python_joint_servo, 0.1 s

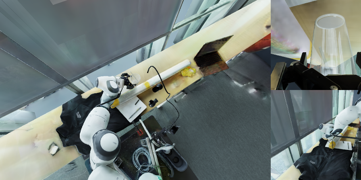R joints 23 89 -54 -68 4 132 103, 680 -305 77, -11 -80 -58, 99 -13 -1, 90. Camera 336 -93 986, 27 -18 -94, -51 -86 2
arm.servo_j([0.407, 1.546, -0.941, -1.187, 0.078, 2.305, 1.802])
arm.gripper.move(0.090)

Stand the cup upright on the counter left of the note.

arm.servo_j([0.375, 1.525, -0.921, -1.183, 0.082, 2.322, 1.776])
